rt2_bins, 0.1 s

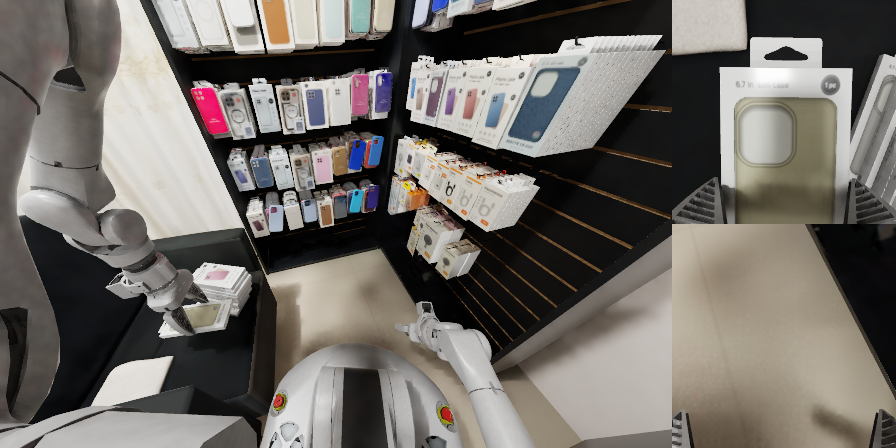R 420 -229 -168, 48 0 -88, -1 -100 -1, 119. L 287 478 141, 1 0 -100, 98 19 1, 84. Base. Head 4 38. Camera 38 28 683, 78 8 -62, 6 -100 -5

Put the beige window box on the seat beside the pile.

0 128 128 128 128 128 128 2 128 127 108 128 128 128 87 128 128 128 128 128
